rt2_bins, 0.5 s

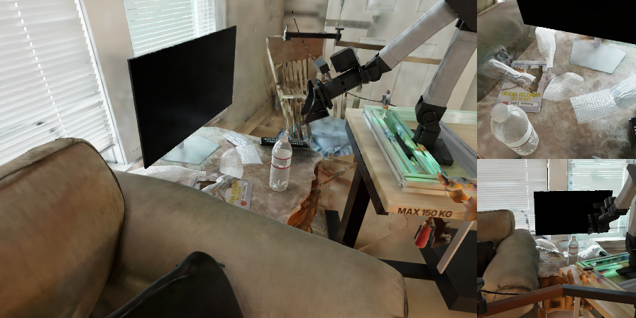R 370 20 232, 81 28 -51, 29 -96 -7, 73. Camera 305 924 638, 27 -79 -55, -95 -32 0

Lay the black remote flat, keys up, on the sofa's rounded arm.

0 127 88 113 122 144 124 0
